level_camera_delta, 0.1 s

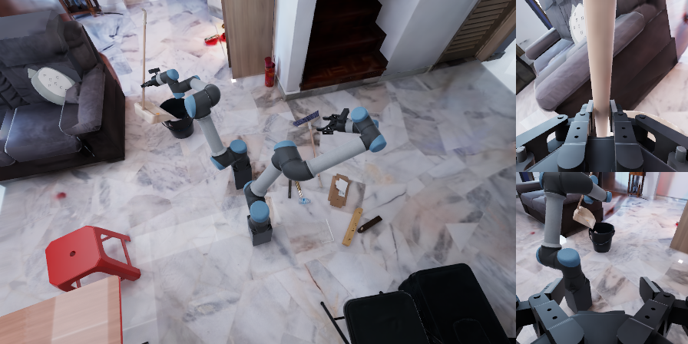R 358 1105 964, -77 43 46, 51 0 86, 85. L -832 1280 1479, -90 43 11, 32 47 82, 17. Camera 1945, 0 86 50, 100 0 0

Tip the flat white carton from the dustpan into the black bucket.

R500500500500500500499 L517500519494500504483
